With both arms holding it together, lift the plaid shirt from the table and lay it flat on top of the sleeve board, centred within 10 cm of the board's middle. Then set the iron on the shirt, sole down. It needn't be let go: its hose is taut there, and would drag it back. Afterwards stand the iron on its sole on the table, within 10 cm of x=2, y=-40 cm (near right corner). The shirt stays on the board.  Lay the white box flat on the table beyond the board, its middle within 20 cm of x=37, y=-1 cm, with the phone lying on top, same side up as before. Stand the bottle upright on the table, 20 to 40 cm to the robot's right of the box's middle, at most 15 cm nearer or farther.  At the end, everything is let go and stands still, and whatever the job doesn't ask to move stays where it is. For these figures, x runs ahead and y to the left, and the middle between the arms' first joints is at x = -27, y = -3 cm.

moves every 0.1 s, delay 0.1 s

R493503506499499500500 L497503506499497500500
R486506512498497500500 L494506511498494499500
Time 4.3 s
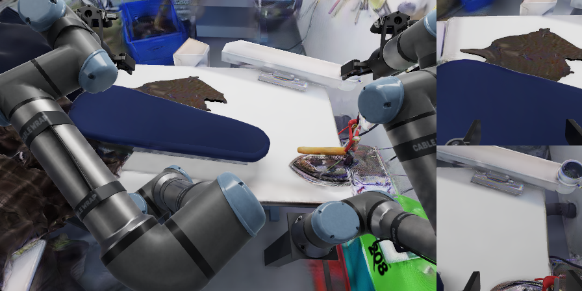C559 R608632389502588547600498498087 L426635397504589546600499494087

R468514527496493500489 L486513525496487498487
R453520540494490500489 L480519537494481497487
R437526552493487499480 L474525550493475496476
R427531560491485499480 L470529558492471496476
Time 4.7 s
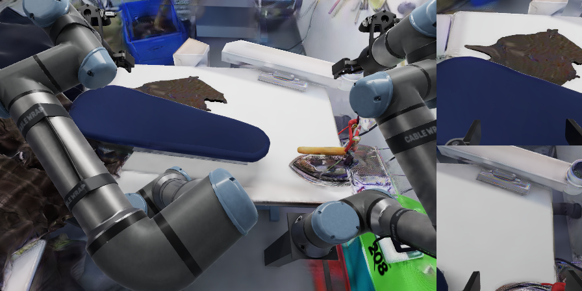C559 R600636395500590544600498504079 L422638403501591542600497506082

R420534565490484499481 L467532563491468495471
R417536568490483499484 L466533566491466495479
R415537570490483499486 L465534567490466495477
R414537570490482499487 L465535568490465495483
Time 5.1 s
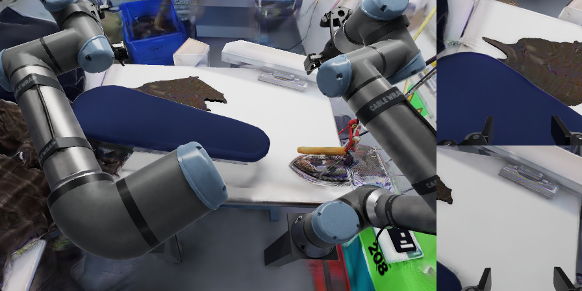C559 R580644410496593536598498517062 L414646417494594535594494532059

R414538571490482499493 L465535568490465496488
R413538571489482500495 L466536568490466496493
R414540570489482500500 L466537566490466496500
R414541570489482500500 L467539565491466495500
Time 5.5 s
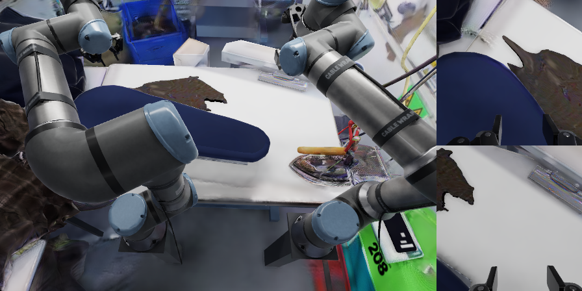C559 R559653427492596527595499532055 L405654433490597524581494559047

R416545569489482499500 L468542563490466495500
R417549568489482499500 L468545562490466495500
R421554565489482499500 L469550561490465495500
R424558562489482499500 L469555560490464495500
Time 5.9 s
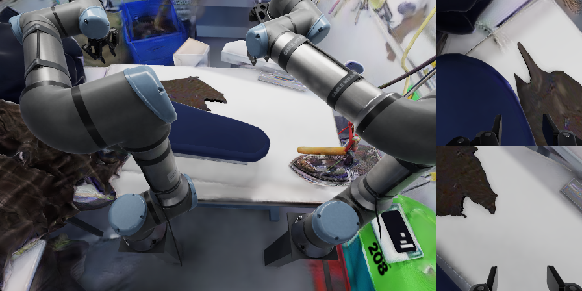C559 R538664443490598516589502546055 L396664448489599513560496580047

R428564558489482499500 L470562558490464495500
R432568555489482499500 L471568556489463495500
R437574551489482499500 L474575552489464495500
R440578548490482500500 L476580549489464495500
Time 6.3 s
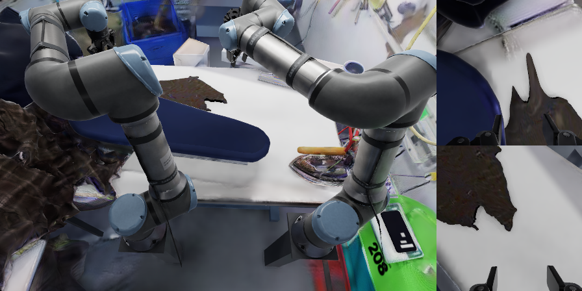C559 R521679456489599506581506558055 L388679461491600502534501594047

R444582546490482500500 L478584545490465495500
R446585544490482500500 L479586543490466495500
R452579539490484499500 L481580538491469495500
R457572535491486499500 L482573534492472496500
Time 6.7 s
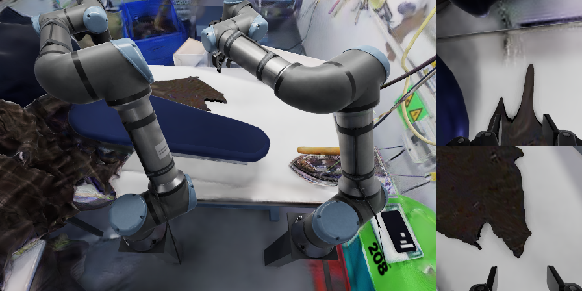C559 R507698467489599496572511569055 L383699472497600491505509599047

R469552524494490499500 L487553524494480497500
R480534515496493500500 L492535515496487498500
R489520508498496500500 L495520508498492499500
R494510504 L497510504499496499500
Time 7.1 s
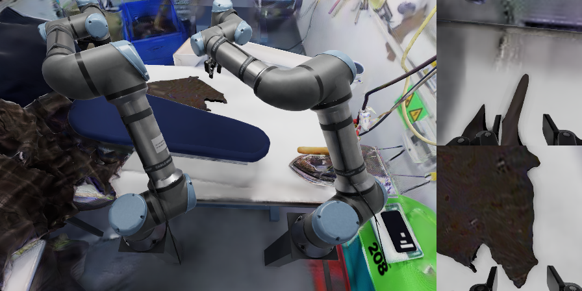C559 R500710472491599490566514574055 L380711477501599487490513599047

R497505502 L499505502
R498503501 L499503501
hold
hold
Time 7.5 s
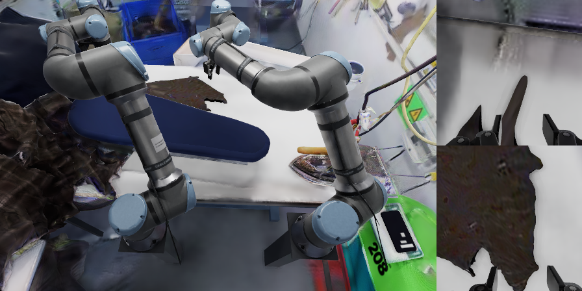C559 R499711473491599489565514575055 L379712478502599486488514598047

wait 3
R502515503 L500514499
R504531506500501500500 L501530499
R505546508 L501545498500499500500
R506557508 L501556498
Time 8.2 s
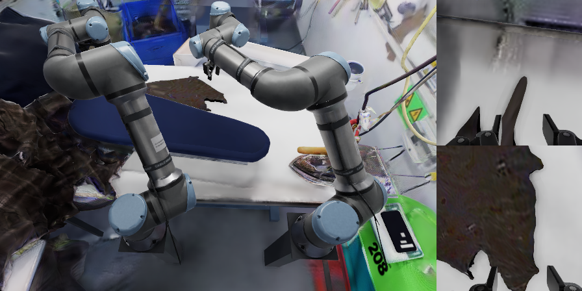C559 R499716474491599490565514575055 L379716478502599487488514598047

R505558506 L501557498
R504556504 L500556499
R503545502 L500545499
R502534501 L500534499
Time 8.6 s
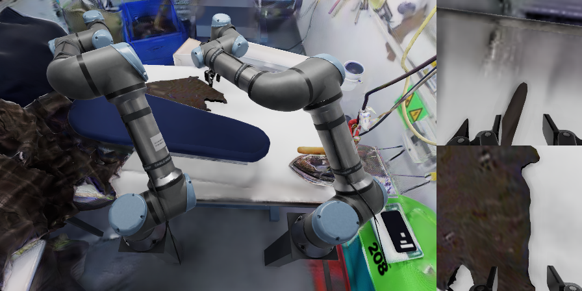C559 R500729475491599490566514574055 L379730478502599486487514598047

R502525500 L500525499
R501519500 L500518499
R501516500 L500515500
R501514500 L501514500
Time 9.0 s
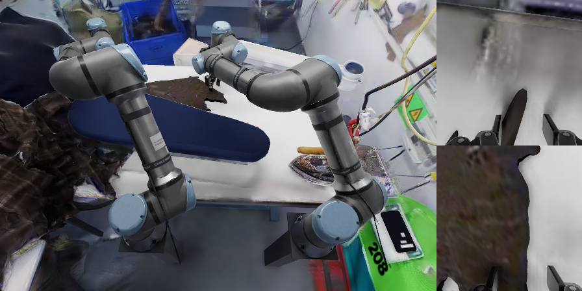C559 R500735475491599490566514574055 L379735477502599486487514598047

R501511500 L501510500
R501508500 L501508499
R502506500 L501505499
R502504500 L501504499
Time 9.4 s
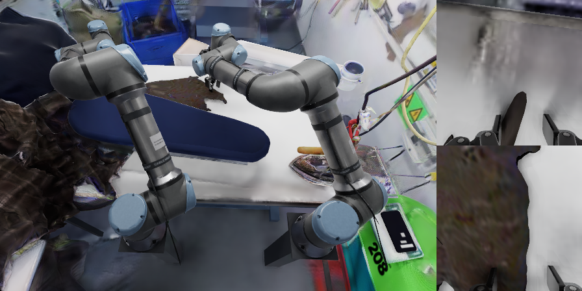C559 R500736475491599490566514574055 L379737478502599487487513598047

R500500500 L500500500
hold
L500495499
L500494499
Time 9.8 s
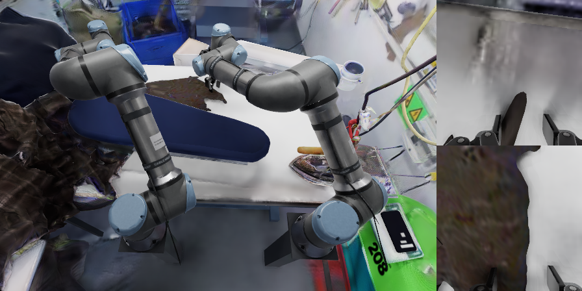C559 R500736475491599490566514574055 L379737478502599487487514598047

L500495499
R500502500500500500460 L500496499500500500460
R500503500500501500460 L500496500500500501460
R500503500500501500460 L500496500501500501460
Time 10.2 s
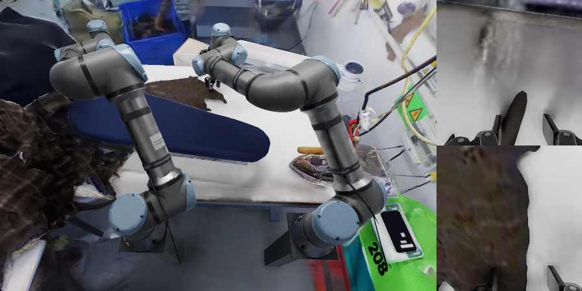C559 R500736475491599489566514574055 L379737477503599486487514598047

R500503500 L500496500
R501502500500500500460 L500497500500500501460
R503500499499500500465 L501498500500500500475
R504498499499500500470 L502499500500500500488
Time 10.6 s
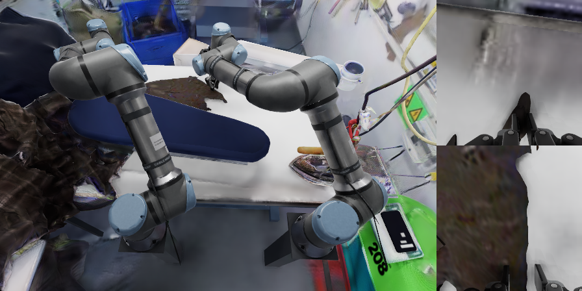C559 R500736476491599490566514574015 L379735477502599487487513598011

R503498500500500500485 L502499500500500500488
R503498500500500500490 L501500500500500500489
R503498500500500500490
R502498500500500500490
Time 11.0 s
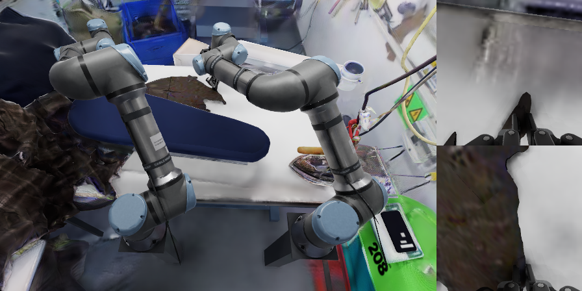C559 R500736476491599489566514574009 L379735477502599487487514598011

R502498500
R501498500
R501498500
R501498501
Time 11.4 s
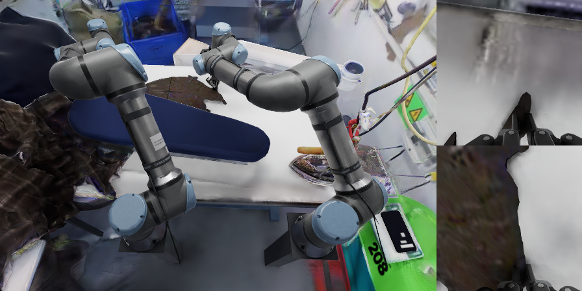C559 R501736475491599489566514574009 L379735477502599487487513598011

hold
hold
hold
hold
